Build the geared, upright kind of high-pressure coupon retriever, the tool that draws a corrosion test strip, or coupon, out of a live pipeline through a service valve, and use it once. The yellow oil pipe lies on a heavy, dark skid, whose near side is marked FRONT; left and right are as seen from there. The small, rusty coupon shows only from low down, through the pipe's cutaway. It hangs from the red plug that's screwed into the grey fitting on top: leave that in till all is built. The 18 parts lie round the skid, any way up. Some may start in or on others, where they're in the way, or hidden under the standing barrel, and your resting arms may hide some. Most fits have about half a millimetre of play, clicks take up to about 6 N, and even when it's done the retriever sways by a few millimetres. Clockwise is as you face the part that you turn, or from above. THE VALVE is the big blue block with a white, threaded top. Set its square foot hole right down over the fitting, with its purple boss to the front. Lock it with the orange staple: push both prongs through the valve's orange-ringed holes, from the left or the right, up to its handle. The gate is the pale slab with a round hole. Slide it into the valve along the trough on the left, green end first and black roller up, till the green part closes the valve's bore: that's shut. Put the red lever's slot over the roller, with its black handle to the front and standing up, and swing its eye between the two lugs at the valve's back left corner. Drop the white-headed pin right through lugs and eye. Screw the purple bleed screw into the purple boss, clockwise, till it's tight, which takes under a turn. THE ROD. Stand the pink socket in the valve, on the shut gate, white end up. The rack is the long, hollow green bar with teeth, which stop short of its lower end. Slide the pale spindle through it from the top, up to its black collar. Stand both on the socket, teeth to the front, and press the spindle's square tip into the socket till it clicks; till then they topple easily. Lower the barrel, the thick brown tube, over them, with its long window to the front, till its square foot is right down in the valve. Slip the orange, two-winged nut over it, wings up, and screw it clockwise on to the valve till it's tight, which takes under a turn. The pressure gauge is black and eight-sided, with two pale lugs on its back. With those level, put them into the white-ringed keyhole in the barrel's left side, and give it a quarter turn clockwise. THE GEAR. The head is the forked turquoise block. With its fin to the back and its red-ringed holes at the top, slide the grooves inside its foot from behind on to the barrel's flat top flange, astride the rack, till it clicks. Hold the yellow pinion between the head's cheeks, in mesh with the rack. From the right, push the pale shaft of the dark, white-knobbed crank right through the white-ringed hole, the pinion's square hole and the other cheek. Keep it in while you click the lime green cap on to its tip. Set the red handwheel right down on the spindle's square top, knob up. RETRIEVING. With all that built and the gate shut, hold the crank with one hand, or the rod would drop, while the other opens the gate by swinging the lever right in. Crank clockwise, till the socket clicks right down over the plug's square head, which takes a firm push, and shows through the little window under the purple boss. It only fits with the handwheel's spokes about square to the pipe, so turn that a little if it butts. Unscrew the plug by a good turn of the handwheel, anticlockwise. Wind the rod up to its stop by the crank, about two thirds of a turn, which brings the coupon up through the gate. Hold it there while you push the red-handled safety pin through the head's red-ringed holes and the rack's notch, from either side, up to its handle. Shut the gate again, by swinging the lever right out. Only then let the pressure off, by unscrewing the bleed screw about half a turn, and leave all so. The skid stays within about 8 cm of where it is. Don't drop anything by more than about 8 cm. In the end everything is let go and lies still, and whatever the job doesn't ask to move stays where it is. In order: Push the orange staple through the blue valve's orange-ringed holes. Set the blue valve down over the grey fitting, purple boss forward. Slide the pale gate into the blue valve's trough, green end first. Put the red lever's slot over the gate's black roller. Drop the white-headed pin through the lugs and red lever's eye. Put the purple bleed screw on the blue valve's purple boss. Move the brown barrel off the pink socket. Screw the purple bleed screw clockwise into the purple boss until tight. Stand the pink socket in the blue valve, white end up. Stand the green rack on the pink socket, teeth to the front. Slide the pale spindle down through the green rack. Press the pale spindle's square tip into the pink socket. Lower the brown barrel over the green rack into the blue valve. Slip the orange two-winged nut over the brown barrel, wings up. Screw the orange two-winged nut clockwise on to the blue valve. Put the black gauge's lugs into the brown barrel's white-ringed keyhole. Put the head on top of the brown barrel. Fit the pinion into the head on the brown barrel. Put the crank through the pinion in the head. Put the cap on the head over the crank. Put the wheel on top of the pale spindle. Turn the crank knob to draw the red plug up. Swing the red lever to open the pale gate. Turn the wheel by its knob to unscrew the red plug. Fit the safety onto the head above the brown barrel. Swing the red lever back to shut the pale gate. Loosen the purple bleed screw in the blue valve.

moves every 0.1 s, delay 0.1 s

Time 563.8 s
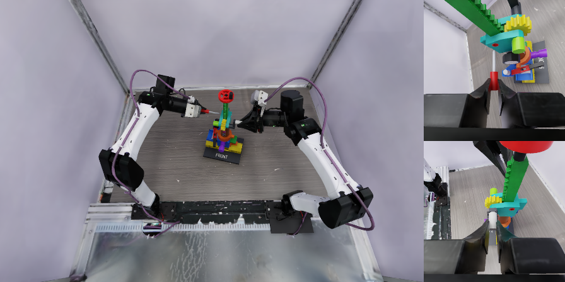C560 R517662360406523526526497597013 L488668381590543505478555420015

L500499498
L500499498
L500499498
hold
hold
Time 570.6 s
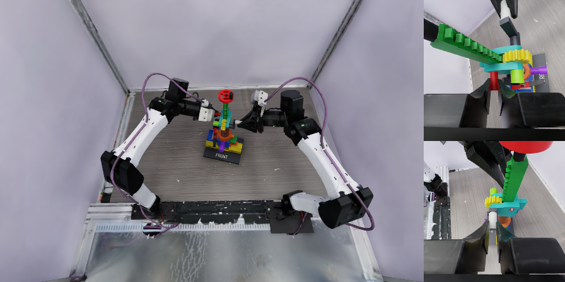C560 R517662360406523526526497597013 L500667376591541504478556420015

L502501501
L502501501
L502500501
L502500501
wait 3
R501499503 L501500500500500500514
R502499505 L501500500500500500510
R502499508 L483493499499501500509
R503499511 L461487499
R504499510500500500517 L446498498494490507500
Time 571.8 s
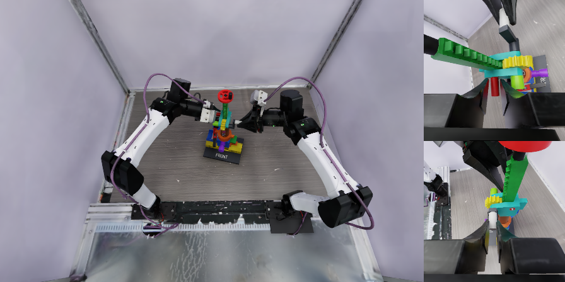C560 R516662361406523525525498597013 L501666375591541503477557421024

R503499507500500500517 L439508496492481512500
R521494499501500499526 L454523487489471513500
R540490494501501499513 L465537486487461513500
R538491495501502498508 L478546486487454509500
R525496492 L489544489489450504500
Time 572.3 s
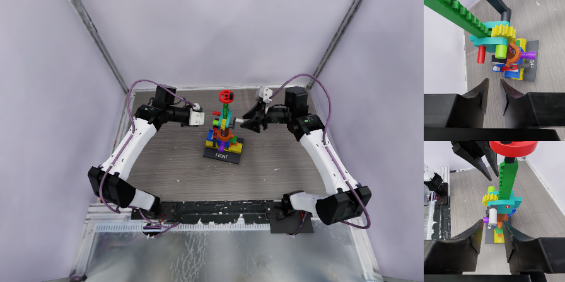C560 R523660363406522526526497597038 L486671371583551521491549413024

R507501489 L494539492493448497500
R502504491498498499500 L495532495496446492500
R502503495 L496524497498446485500
R502502496 L497518498500447480500
R502502497 L497515498501448475500
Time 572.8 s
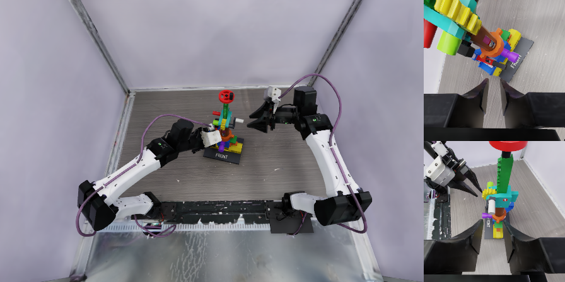C560 R526659361406522525525497597039 L489688359569556547527540412024

R502501498 L496513498502449471500
L497510501503452467500
L497508504504455465500
R501500502 L495508512504459466500
R501500502 L495512518504463468500
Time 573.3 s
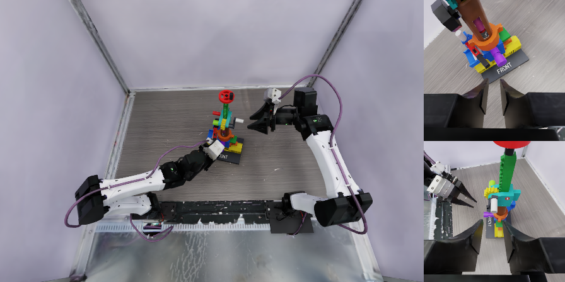C560 R527659360406523525525498597039 L493698349555541573570525433024

R501500502 L493510524503469474500
L492507525503475479500
L492500523503481484500
L492499522503484489500
L490501517502488494500
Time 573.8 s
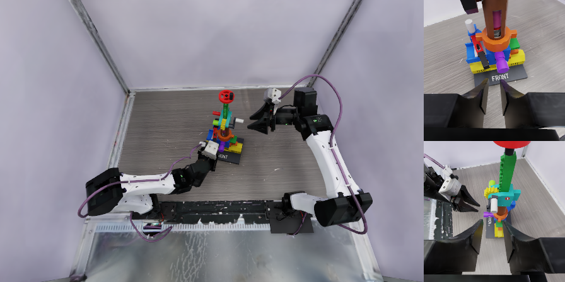C560 R527659360406523525525498597039 L495704353542526587590502456024

L488503515502490498500
L486502513501491500500
L485503512501491501500
L485505511500492502500
L485505511500492502500
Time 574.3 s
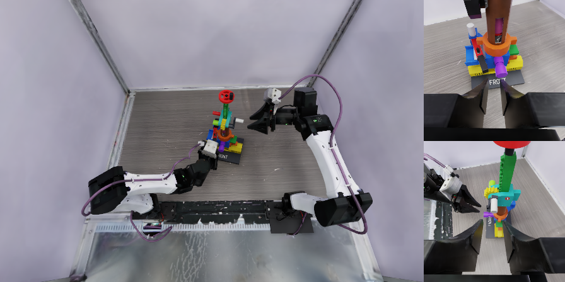C560 R527659360406523525525498597039 L496703354541522588591497459024

L487506509500493503500
L491505506500495503500
L496504502500498502500
L498503500
hold
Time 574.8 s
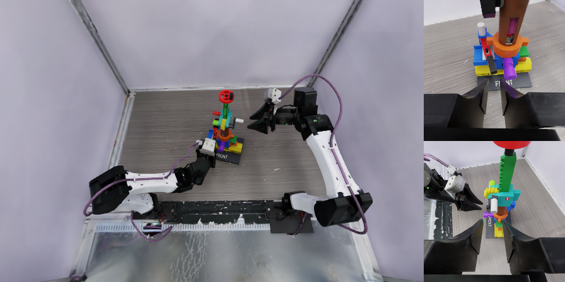C560 R527659360406523525525498597039 L492704357534523591594499465024

hold
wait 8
L504499507
L506500513500499500500
L508500516
L511498516
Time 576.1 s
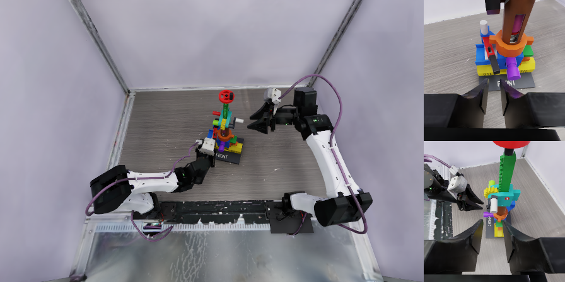C560 R527659360406523525525498597039 L491706359532524592594500467024

L514491515501502497500
L515487514502502496500
L509488510502508497493
L505489506502514498493
L497489505502520498495
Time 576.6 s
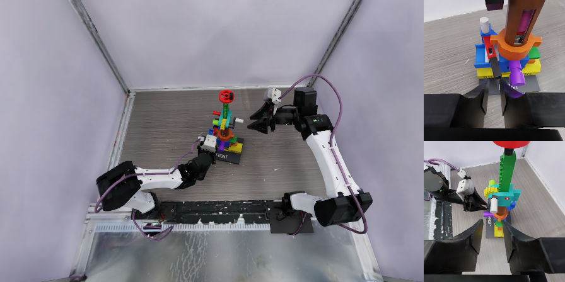C560 R527659360406523525525498597039 L492709362531526591594501467023

L489488505502522498500
L485486506503524498500
L488486505504526498500
L490488505504527498500
L492488505504526498500
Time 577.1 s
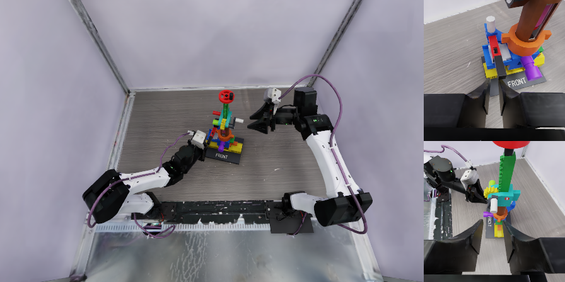C560 R527659360406523525525498597039 L484709366550528582585499448018

L497487504504523498500
L501487502505521498500
L504486501505519498500
L503486501505516498500
L504487502505514498500
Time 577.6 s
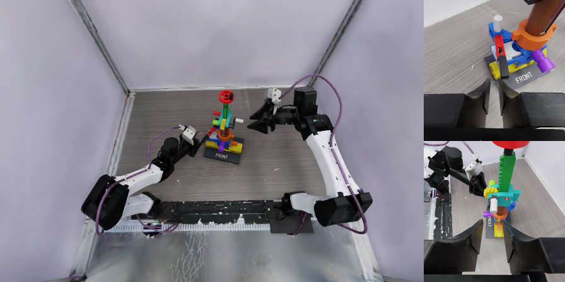C560 R527659360406523525525498597039 L477709370563527572576497435018

L505488503504511499500
L505488504504510499500
L504488506504508499500
L503486507504507499500
L504485507505506499500
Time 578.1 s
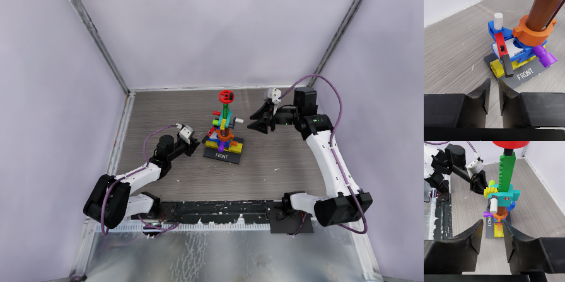C560 R527659360406523525525498597039 L476710371568527568571497430018

L507483505505506498500
L508484504505506499500
L508485504505505499500
L507485504505504499500
L506485505504504499500
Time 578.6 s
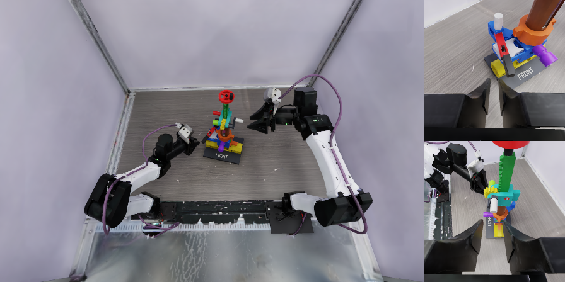C560 R527659360406523525525498597039 L475709371570527566570497428018

L506486504504503499500
L504491503503502499500
L502498500
L501501499
L500502499
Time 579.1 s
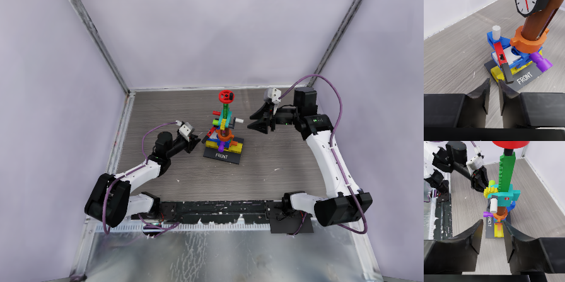C560 R527659360406523525525498597039 L477705373572523565567499426018

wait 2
L500502499
L500502499
L500502499
L500502499
L500502499
L496502496
L493502493498500500500
L491501490499499500506
L490500487499497500506
L493504485498490501507
L496507486497483501500
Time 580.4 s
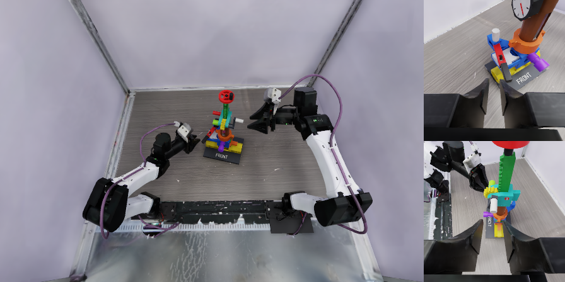C560 R527659360406523525525498597039 L476703371572521567568501427023

L500511486496483501500
L500513489496485501500
L495513494496486501500
L494511496496488501500
L496509495497490500500
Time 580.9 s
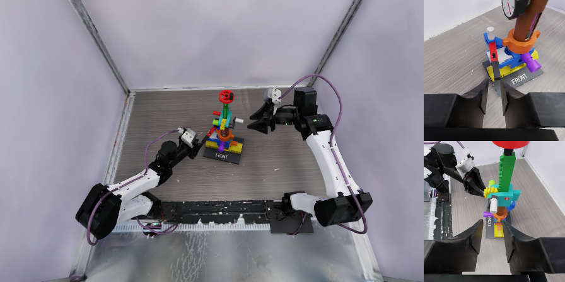C560 R527659360406523525525498597039 L479703366564521574575501434025

L497507494497492500500
L497508493497493500500
L497506494498494500500
L496507495498495500500
L494507497498495501500
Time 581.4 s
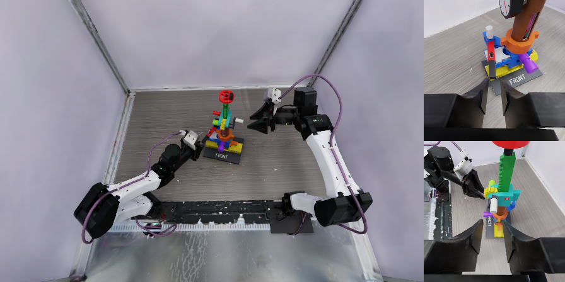C560 R527659360406523525525498597039 L480704364561521576578501437025

L494507498498496501500
L494506498498496500500
L495506498498497500500
L495506498498497500500
L496505498
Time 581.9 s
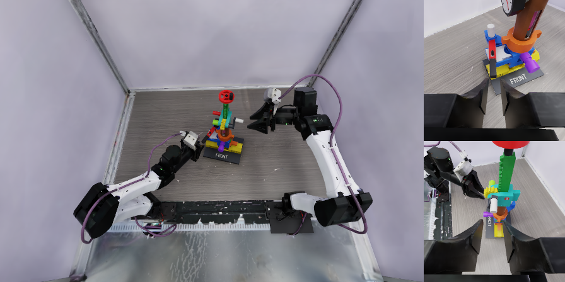C560 R527659360406523525525497597039 L480704364559522578580501439025

L498503498
L499502499
L499502499
L499503500
hold
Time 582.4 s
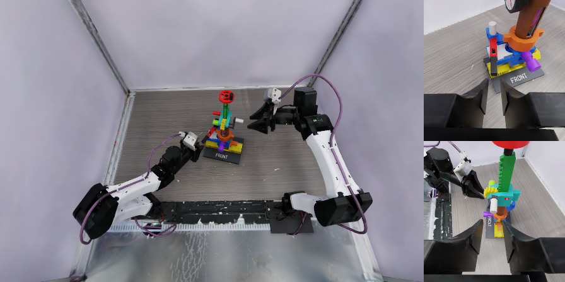C560 R527659360406523525525497597039 L479705364558522579581500441025

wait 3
L503500502
L505499505500501499500
L507500507
L508498510
L510492512503501497500
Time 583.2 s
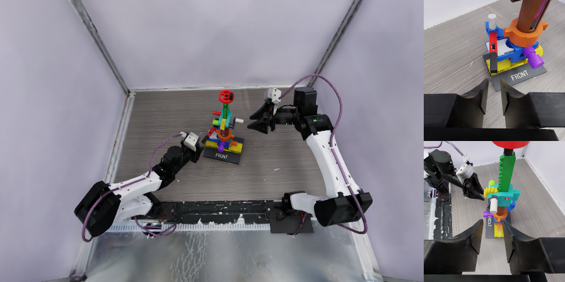C560 R527659360406523525525497597039 L479709364557526578581501441025

L511487513504501496500
L511483513505501495500
L511481514505501495500
L512479516505501495500
L512479516505501495500
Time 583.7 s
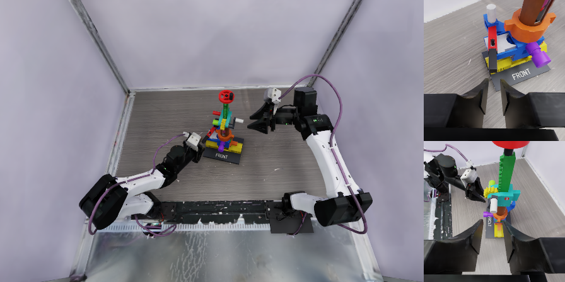C560 R527659360406523525525497597039 L480712365556529577581501441025

L510480514505501495500
L509480511505501495500
L508480509505501495500
L508480509505501495500
L507481509504501496500
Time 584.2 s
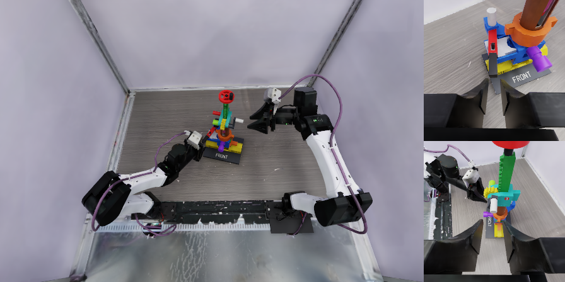C560 R527659360406523525525497597039 L481712367556528578581501441025

L507481509504501496500
L506483507504501496500
L504489504503501497500
L502497501
hold
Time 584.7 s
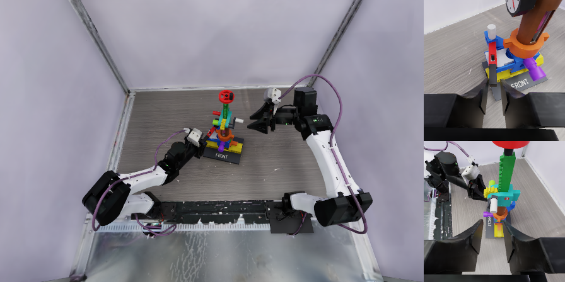C560 R527659360406523525525497597039 L483707369558522578580500440025

hold
hold
hold
L499500500500503501491
L498500501500507501491
L496500502500510501493
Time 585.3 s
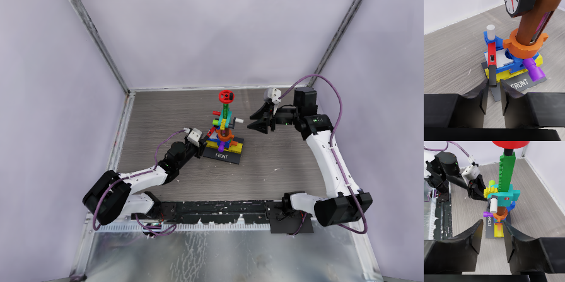C560 R527659360406523525525497597039 L483707369559522578580499440021

L496500502500513501500
L496500502501515502500
L497500501501515502500
L500501499501513502500
L502502498501511503500
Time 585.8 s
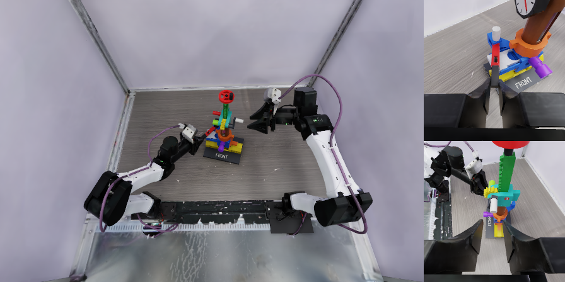C560 R527659360406523525525497597039 L479706372567521571573498432017

L501503499500508503500
L498502502500507503500
L496503503500505502500
L496505502499504503500
L499506499499504503500
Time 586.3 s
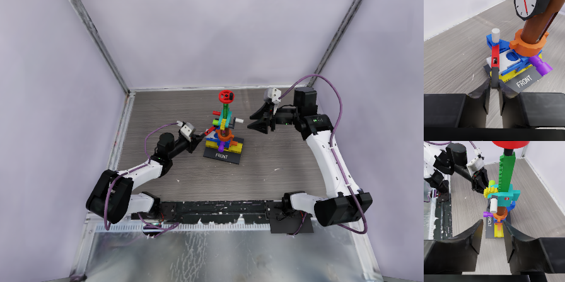C560 R527659360406523525525497597039 L479705374572521567568499427017

L500504499500503503500
L500504499500502502500
L500505499
L500505499
L500504499
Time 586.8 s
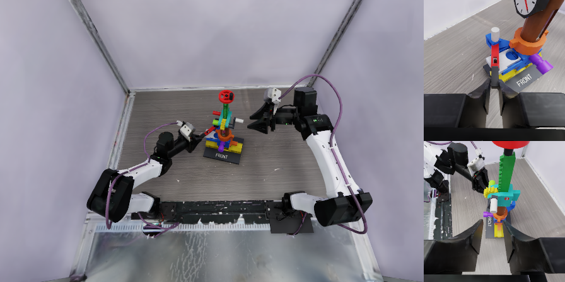C560 R527659360406523525525497597039 L478706374573521565567499425017

L500502499
hold
hold
hold
hold
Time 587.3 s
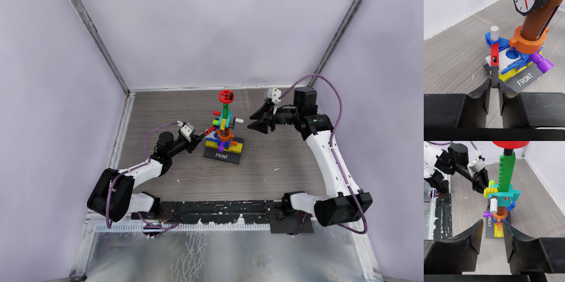C560 R527659360406523525525497597039 L478707374573522564566500425017

hold
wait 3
L499501500500501501500
L498501501499503502500
L496500499499503502505
L493498497500502501505
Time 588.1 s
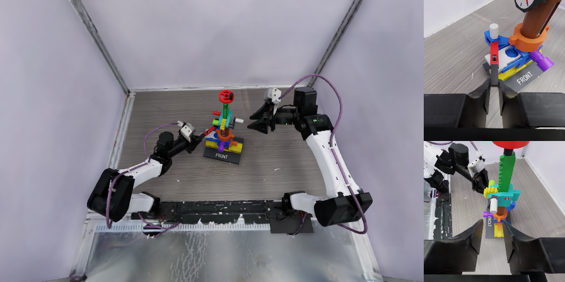C560 R527659360406523525525497597039 L478707373574523564566500424017

L485497487500501501510
L477494478500501501507
L477496477508496510507
L482506477513493520500
L495518479515490527500
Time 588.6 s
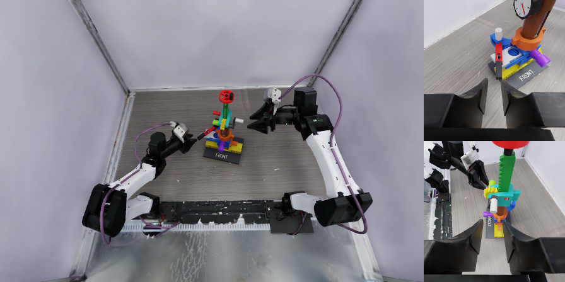C560 R527659360406523525525497597039 L472701371572520566566507425029

L499525482516487531500
L500524486517485532500
L497519490519483531500
L498512493521482530505
L499510494523481529505
